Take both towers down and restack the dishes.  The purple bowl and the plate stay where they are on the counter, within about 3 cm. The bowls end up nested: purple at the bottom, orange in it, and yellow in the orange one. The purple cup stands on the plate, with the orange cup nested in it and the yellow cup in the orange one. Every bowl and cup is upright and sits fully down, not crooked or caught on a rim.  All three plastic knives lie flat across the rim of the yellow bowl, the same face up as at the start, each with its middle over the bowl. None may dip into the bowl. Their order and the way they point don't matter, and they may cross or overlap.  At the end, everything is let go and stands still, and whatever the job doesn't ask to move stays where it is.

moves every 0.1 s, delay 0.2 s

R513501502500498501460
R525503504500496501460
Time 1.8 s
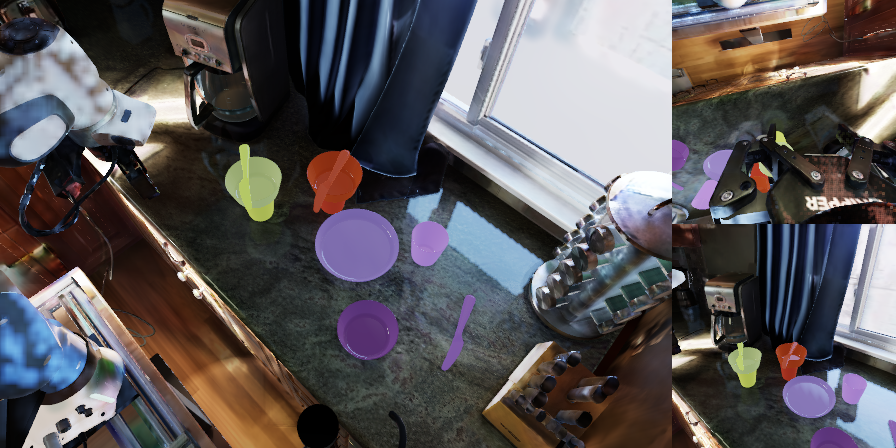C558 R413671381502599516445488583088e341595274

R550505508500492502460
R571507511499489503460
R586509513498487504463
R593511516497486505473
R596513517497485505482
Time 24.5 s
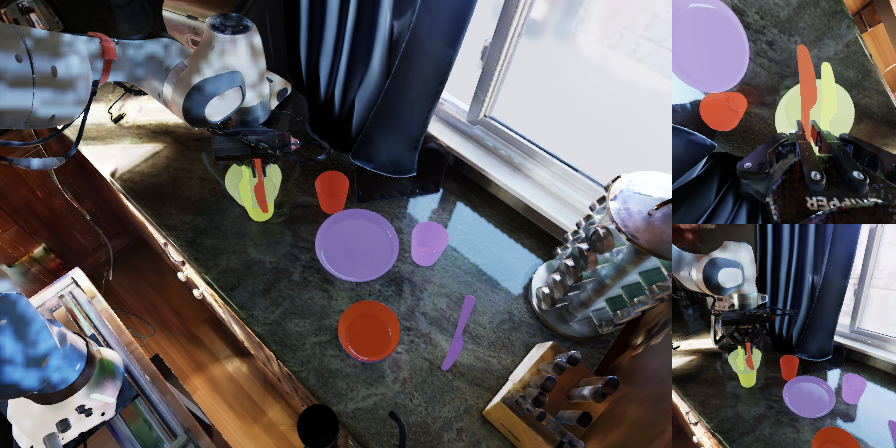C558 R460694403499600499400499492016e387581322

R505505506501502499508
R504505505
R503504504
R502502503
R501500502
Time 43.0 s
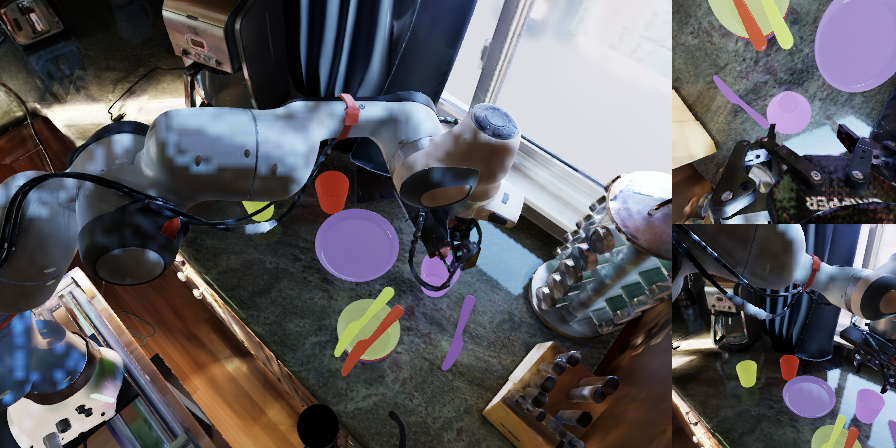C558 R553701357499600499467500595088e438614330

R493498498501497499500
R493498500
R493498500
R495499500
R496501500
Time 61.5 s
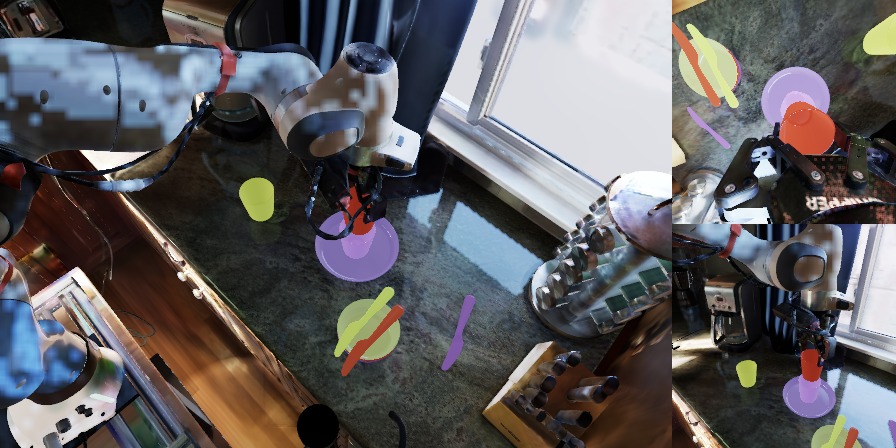C558 R511687375500600501455500589076e407588326

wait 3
R501512499
R500524498
R501535499
R502543500
R503546501
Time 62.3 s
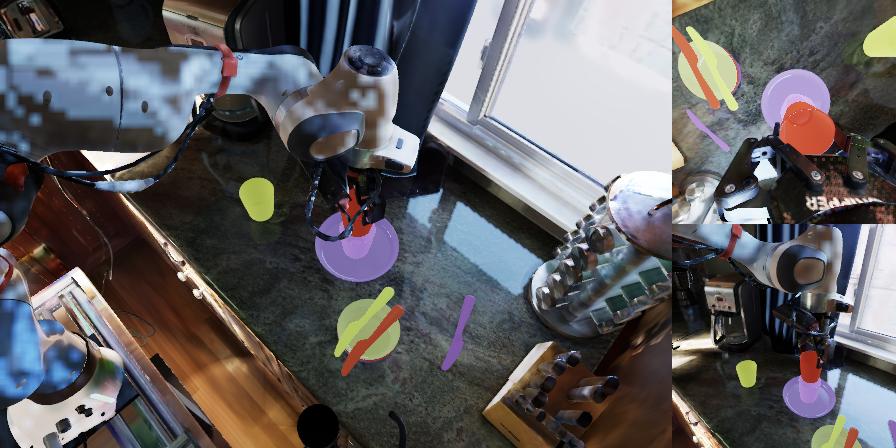C558 R510690375498600500455500589076e408588327

R503546501
R502537501
R502527500
R501516500
R501509500
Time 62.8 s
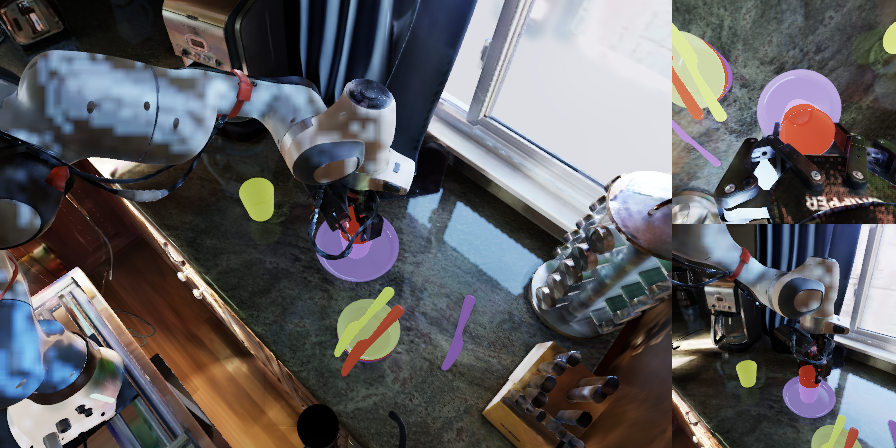C558 R510705375498600499455500589076e411591329

R500506500
R500505500
R500505500501500498514
R500505500501500498512
R500504500501500498512
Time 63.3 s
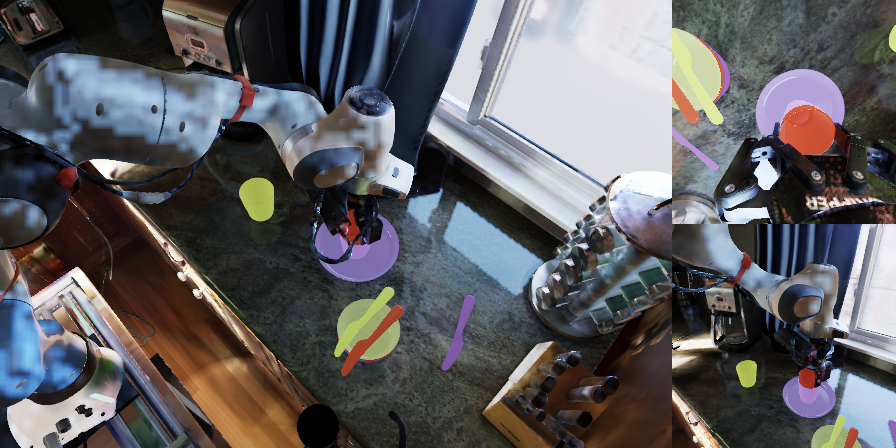C558 R510706375498600499455500589076e412591329

R499504500501500498507
R499502500
hold
R498498500
R498497500
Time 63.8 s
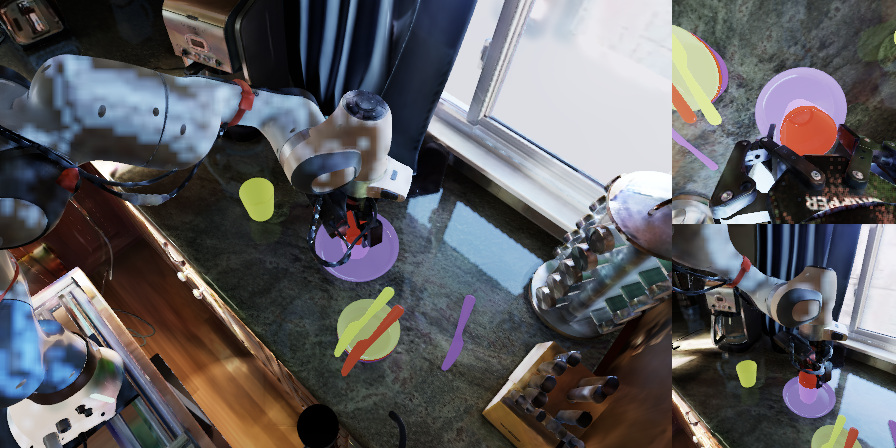C558 R511708375500600500455500589088e412591329

R498497500
R499498500
hold
R496487502
R493474503
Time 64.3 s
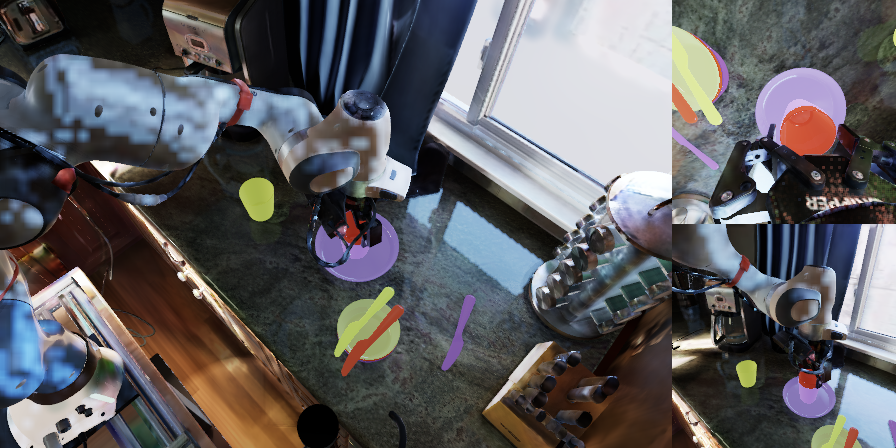C558 R510707374500600500455500589088e411591329

R472463513500495500500
R451457521499491501500
R430468529499486501500
R417480531498483501500
R413494529497482501500
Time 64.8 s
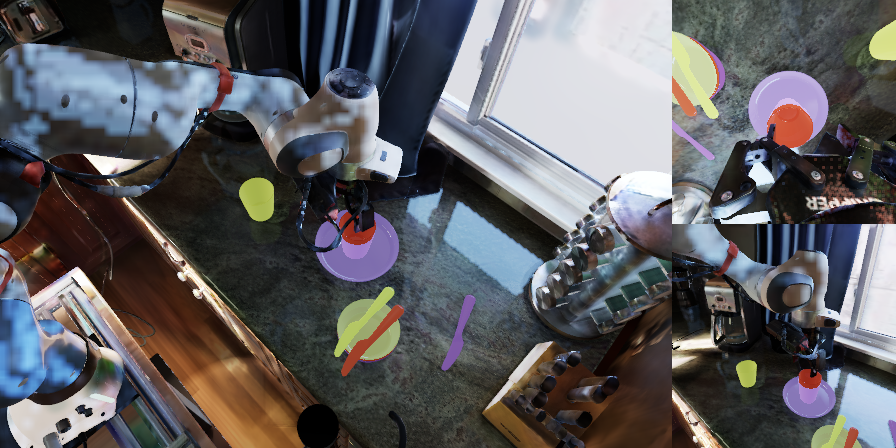C558 R504698380501600502450499587088e405587327

R413502526497482500500
R418508525497481499500
R423510525498479498500
R441513519498485497500
R457515514498491497500
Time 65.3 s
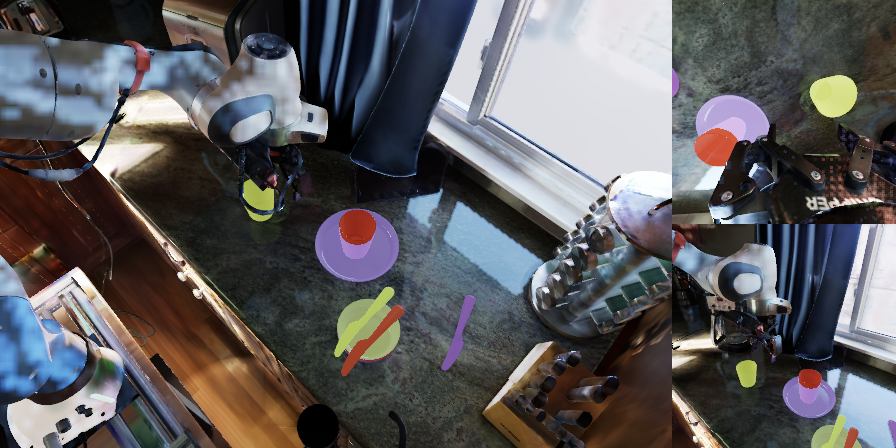C558 R471696396498600502432497573088e390582322

R479510505499496497500
R495505501
R504500499
R506497499
R506496499
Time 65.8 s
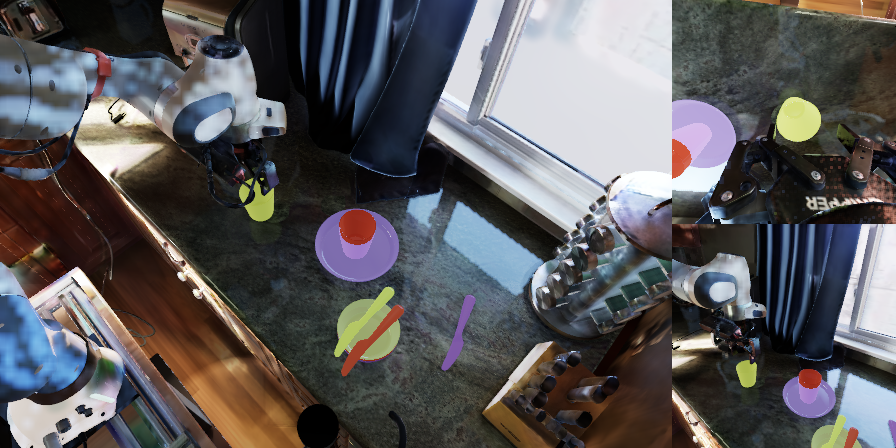C558 R455701401498600501424498565088e385581321

R506497499
R506497499
R505498500
R503499500
R502500501
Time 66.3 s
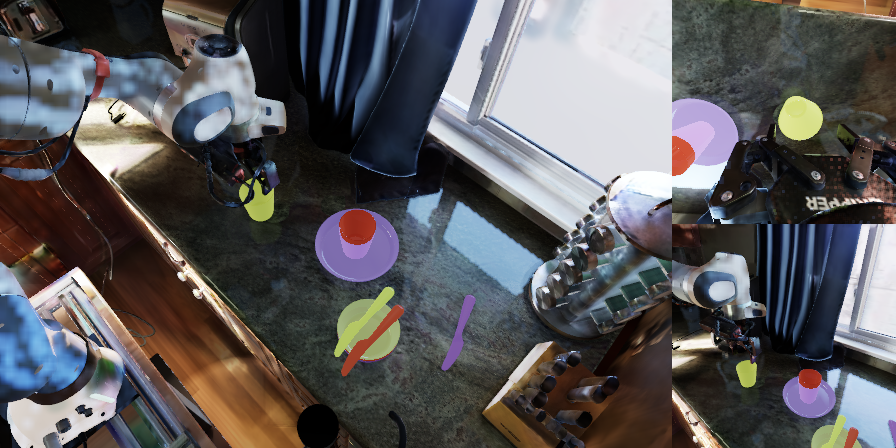C558 R456700401500600501424499565088e385581321

hold
hold
hold
hold
hold
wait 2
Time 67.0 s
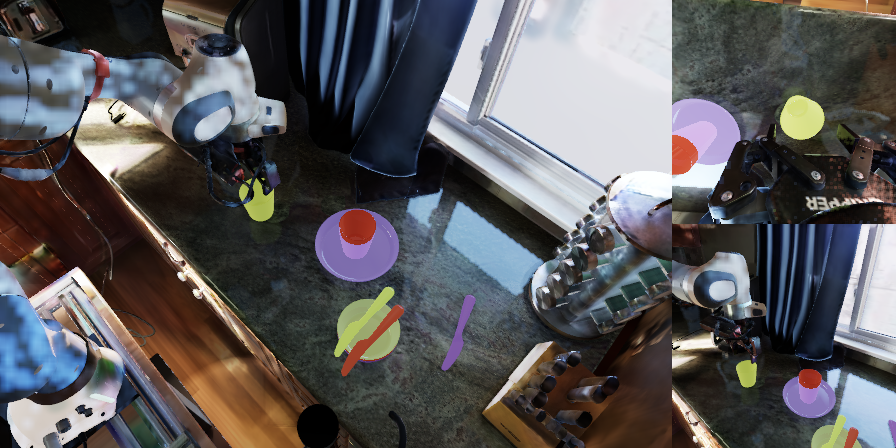C558 R456700400500600500424500565088e385581321

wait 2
R502511500
R502521501
R502530501
R501536501
R500532499
R499525498
R498515497
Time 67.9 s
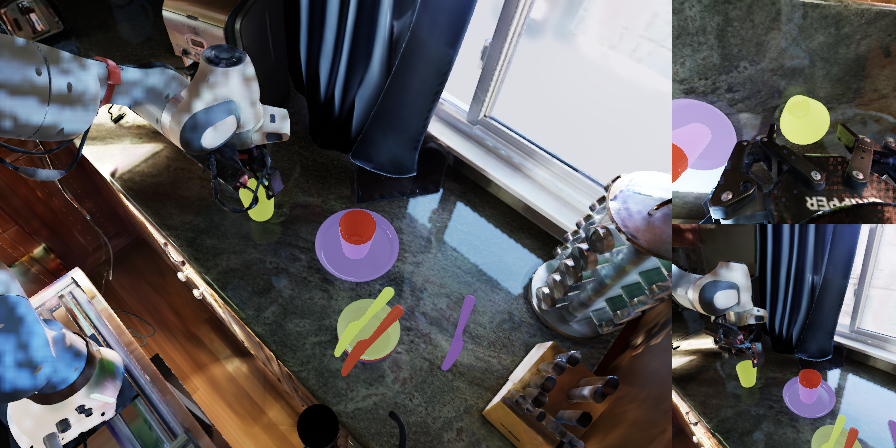C558 R457708401500600500424500565088e388582324

R498508496
R497504496
R497503495
R497502495
R497502495
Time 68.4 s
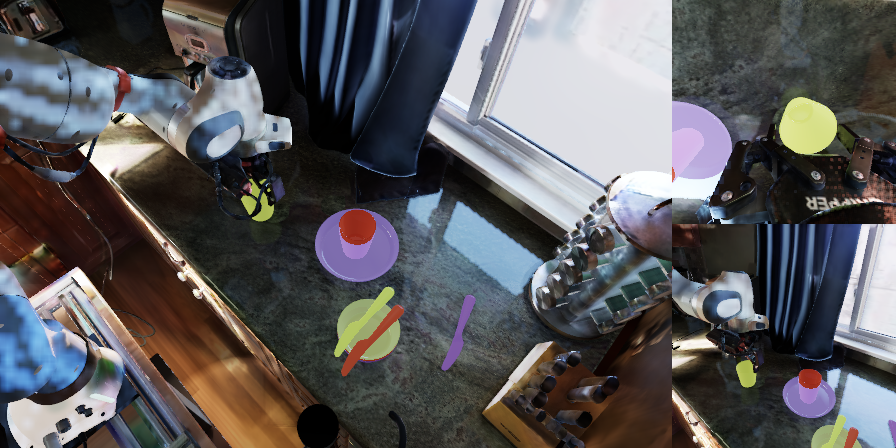C558 R457712401500600500424500565088e391583326

R497502496500500500460
R497502496500500500460
R497501496500500500460
R498500497500500500460
R498500497500500500460
R498500497500500500460
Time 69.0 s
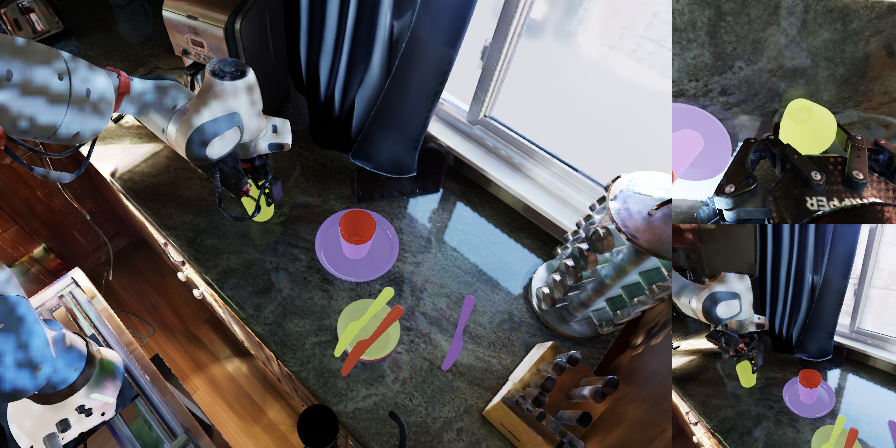C558 R457712401500600500424500565077e391583326

R498500497
R499500497
R499500498
hold
R501487499
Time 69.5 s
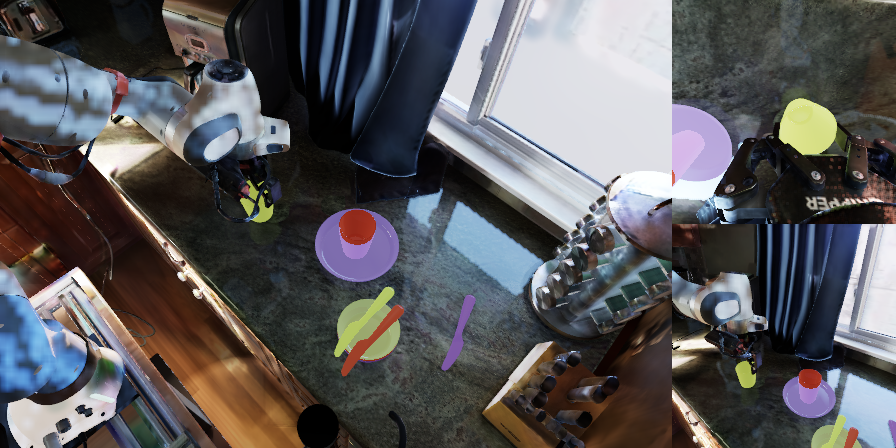C558 R457712400500600500424500565077e390582325

R503473499
R515450494500501500490
R525431489
R544425482500507500490
R557428476500512501490
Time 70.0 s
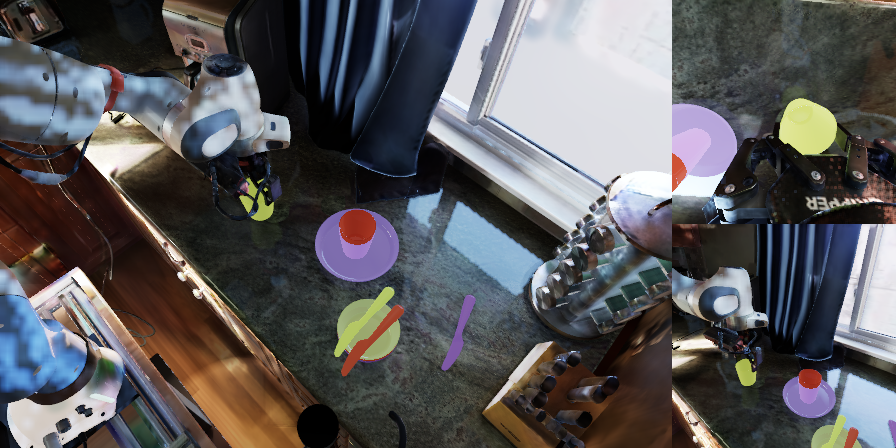C558 R458707399500600500425500566077e388582323

R568442472500514502490
R574454471499515502490
R578464472499515502490
R581470474499515503490
R583482475498515503490
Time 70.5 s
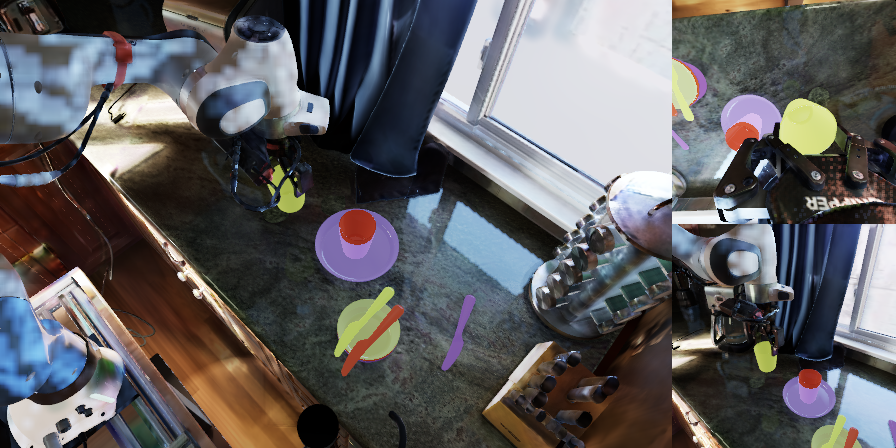C558 R479683387502600501438500578077e387581318

R585492476498516503490
R567510485499512503490
R548524495499507503490
R526522505499503504490
R515514512500501503490
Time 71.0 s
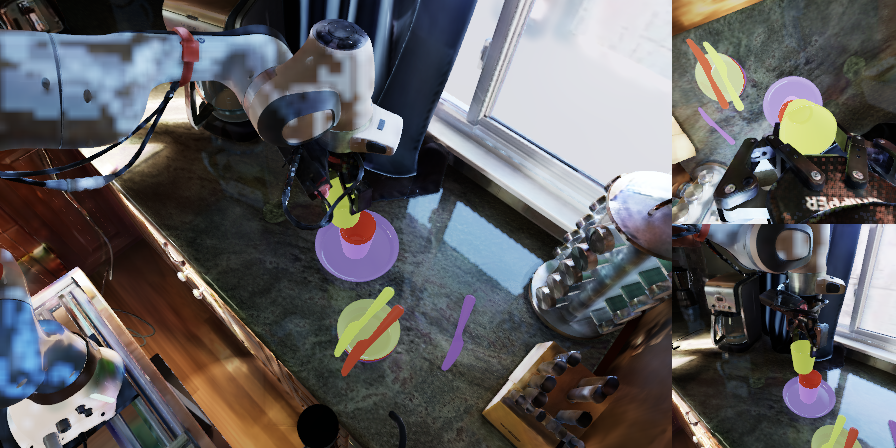C558 R506678373503600500454501589077e398584321

R510504513
R508498512
R506497511
R505498511
R504500510
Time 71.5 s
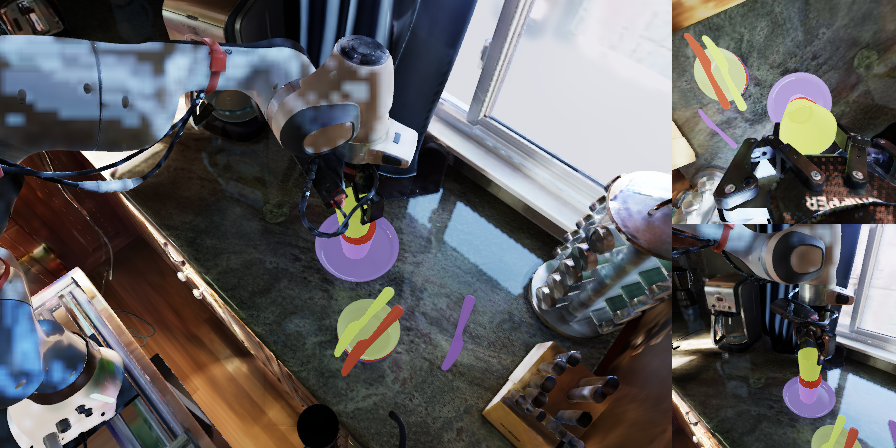C558 R510683372501600498455502589077e404586324

R502501507
R501502504
R500501501
hold
R499499498
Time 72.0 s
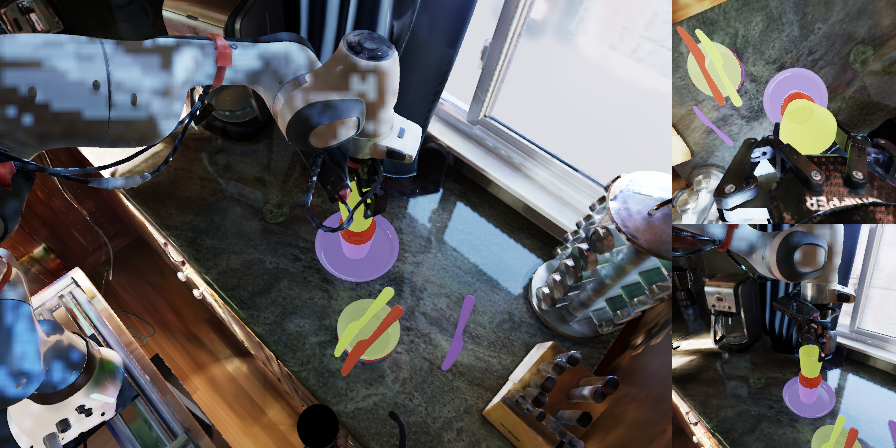C558 R511683375500600500455500589077e406587325

R498498498
R498499498
R498499499
R498499499
R498499499
R498499499
R498499499
R498499499
R498499499
R498499499
R498500499
R498500499
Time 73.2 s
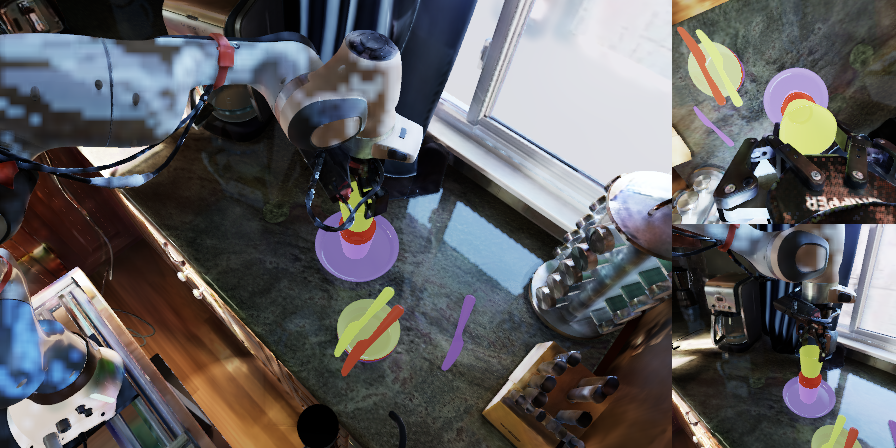C558 R512683375500600499456500590077e406587326

R498501499
hold
hold
hold
hold
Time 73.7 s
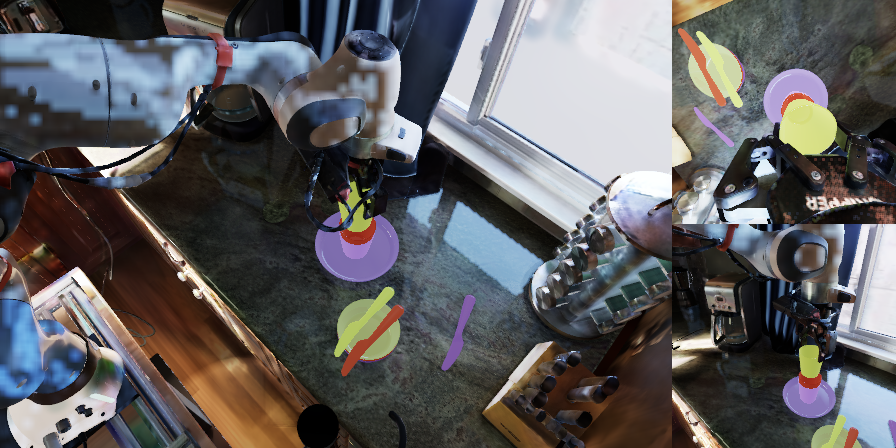C558 R511683375500600499456500590077e406587326

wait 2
R505502503
R508504505
R509516505
R510527506
R510538506
R510544505
R509545505
R508544504
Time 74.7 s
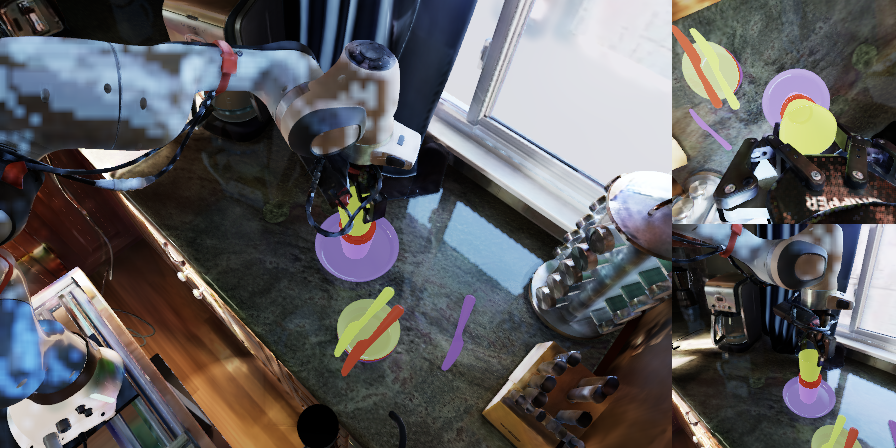C558 R511688375499600499456500590077e407588326

R507535504
R507527504
R506516504
R506510504
R505506503
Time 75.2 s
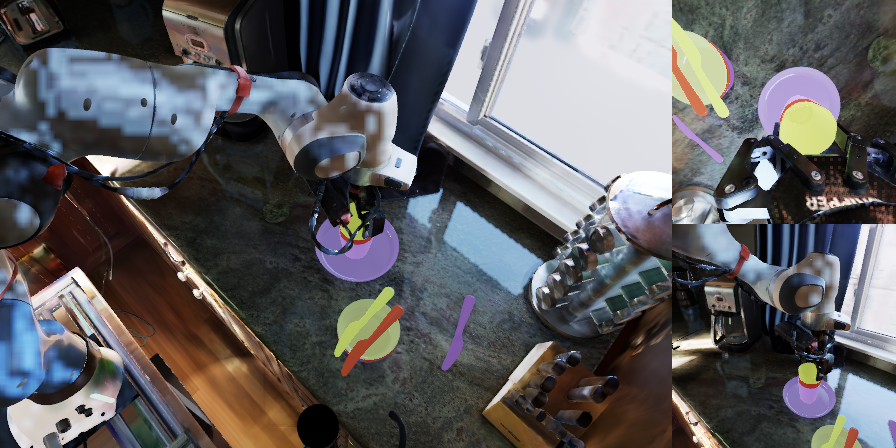C558 R511701375499600499456501590077e411591329

R505506503
R505505503501499499514
R505505503501499499512
R505505503501499499512
R505505503501500499507
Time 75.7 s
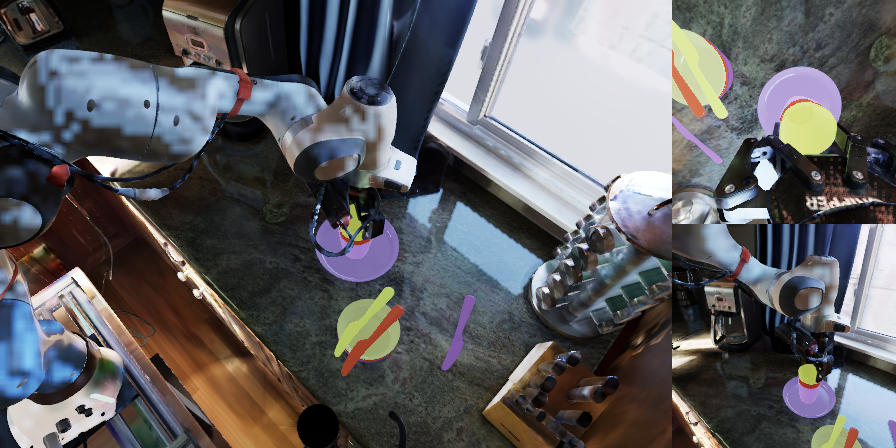C558 R511702375499600499455501590079e411591329

R504505503
R504504502
R503503502
R502501501
hold
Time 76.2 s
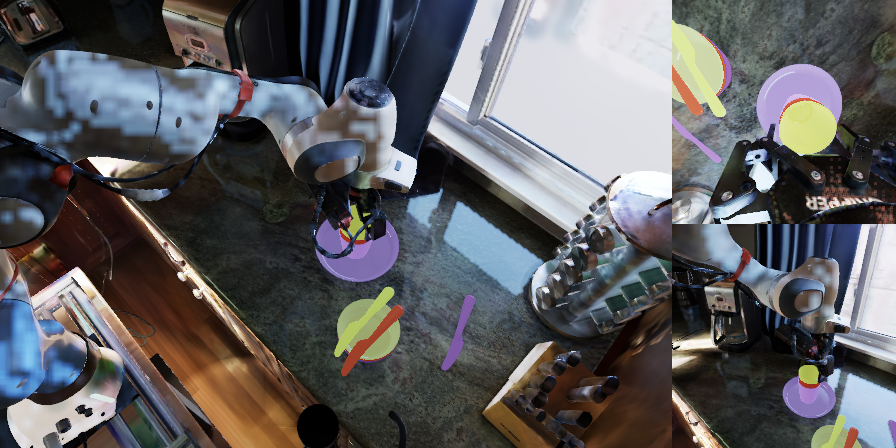C558 R512703376500600500455500589088e412591329

R501499501
R501499501
R503487500
R504475499
R514462488500497500500
R522453475500494501500
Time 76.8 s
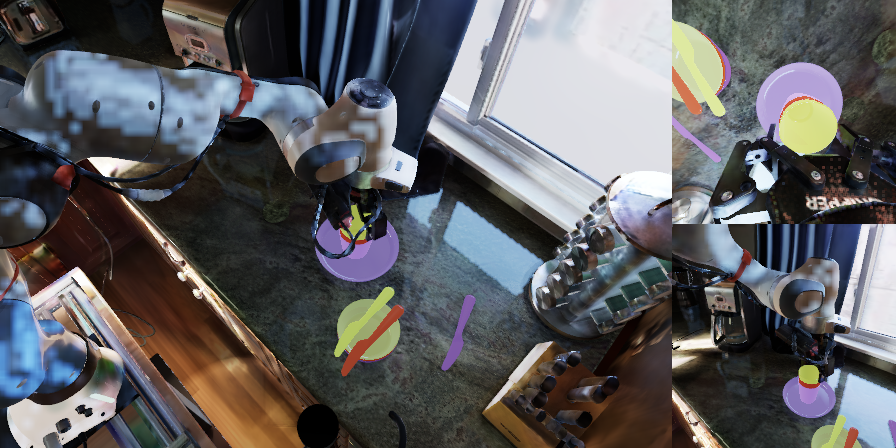C558 R513702376501600500455500589088e412591329

R536464459499486502500
R546479449499479502500
R552501446499477502500
R557518447499477503500
R559529450498477503500
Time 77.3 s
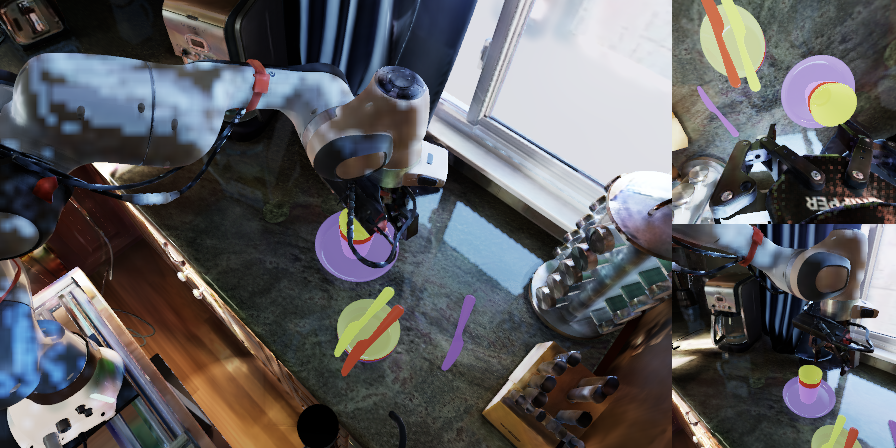C558 R525690365503600501442501582088e415592326

R561531452498477503500
R561531454498476503500
R561530454499475503500
R558533457499477502500
R556536461500478502500
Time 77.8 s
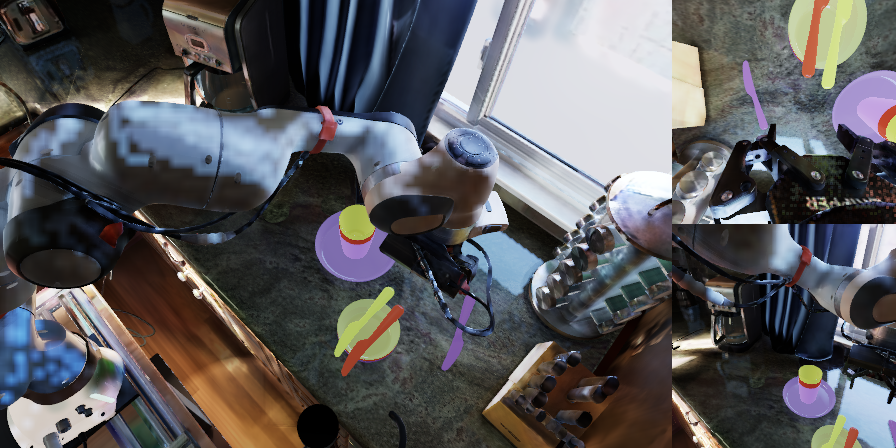C558 R546699344502600500421501561088e430603324

R542537473500485502500
R530535484500492502500
R517524495500496502500
R509511502
R504501505
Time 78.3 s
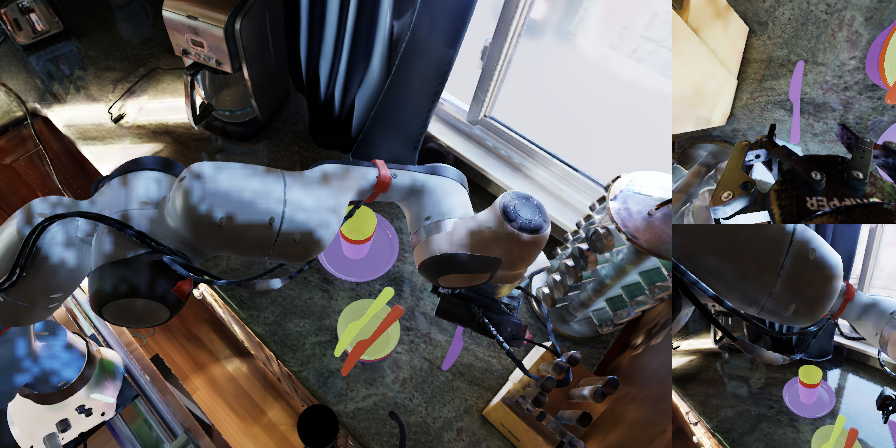C558 R562713330502600500410502543088e444620320

R500496504
R498496502
R497498501
R497500500
hold
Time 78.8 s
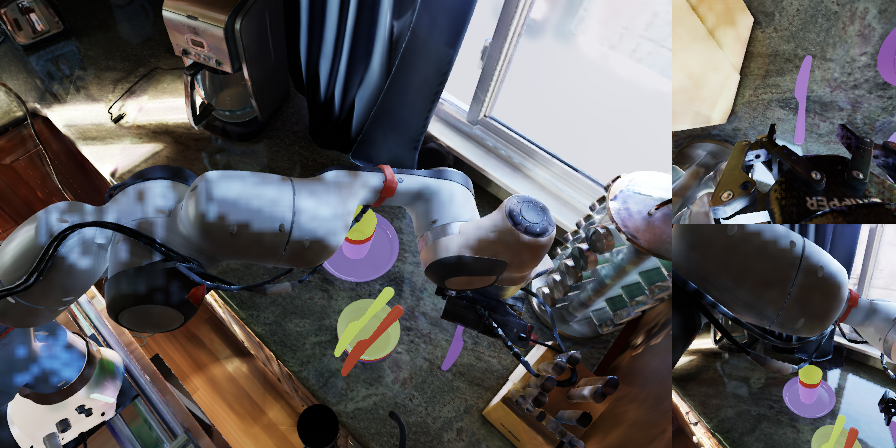C558 R564714331501600500409501542088e446624320

hold
hold
hold
hold
hold
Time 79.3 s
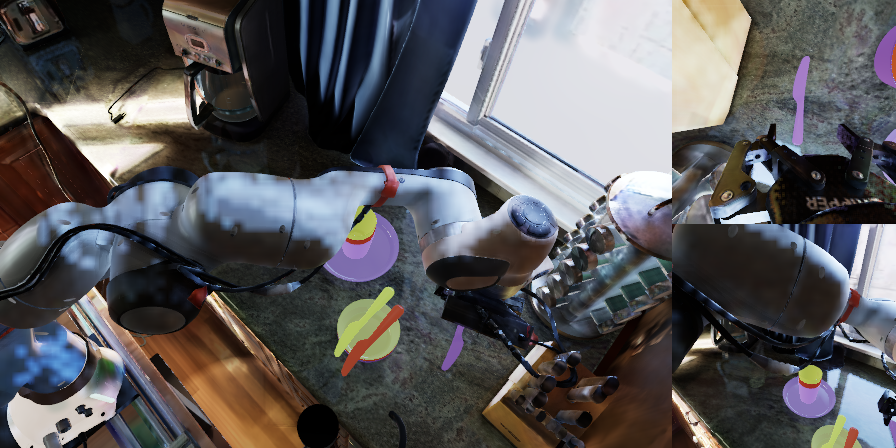C558 R564715331500600500409500542088e447625320

hold
R502512500500501500500
R504525500
R505536501
R506543501
R507536501
R507527501
R505514501500502498500
